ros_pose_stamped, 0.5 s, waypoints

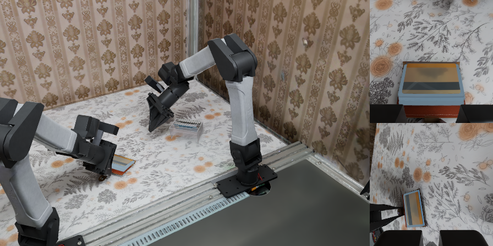R 305 -117 80, 10 75 -65, 28 -65 -71, 0. L 234 78 14, 43 -54 -73, -79 -62 -1, 19. Camera -630 252 762, 74 -39 -55, -47 -88 0
right_pose: {position: {x: 0.3055, y: -0.1169, z: 0.0804}, orientation: {x: -0.902, y: -0.110, z: -0.103, w: 0.405}}
right_gripper: {position: 0.0000}
left_pose: {position: {x: 0.2341, y: 0.0777, z: 0.0135}, orientation: {x: 0.834, y: -0.409, z: 0.335, w: 0.158}}
left_gripper: {position: 0.0187}

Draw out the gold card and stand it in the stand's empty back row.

right_pose: {position: {x: 0.3054, y: -0.1167, z: 0.0802}, orientation: {x: -0.902, y: -0.110, z: -0.102, w: 0.406}}
left_pose: {position: {x: 0.2344, y: 0.0726, z: 0.0132}, orientation: {x: 0.843, y: -0.392, z: 0.338, w: 0.149}}
left_gripper: {position: 0.0130}
